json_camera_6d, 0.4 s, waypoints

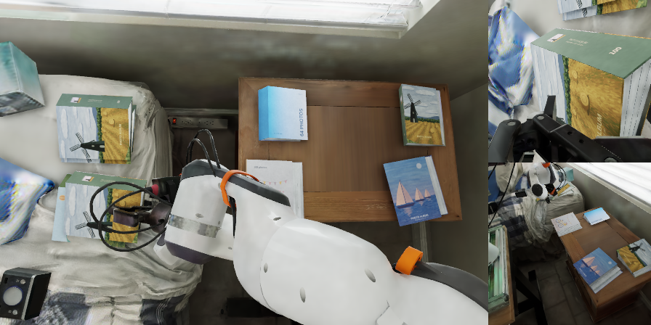R -288 104 794, -87 -16 47, 48 -5 88, 87. Camera 876, 8 -16 -98
{"arm": {"position": [-0.288, 0.104, 0.794], "rotation": [0.115, -0.987, -0.116, 0.482, -0.047, 0.875], "gripper": 0.087}}

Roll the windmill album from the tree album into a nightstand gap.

{"arm": {"position": [-0.283, 0.103, 0.783], "rotation": [0.137, -0.987, -0.083, 0.491, -0.005, 0.871], "gripper": 0.044}}
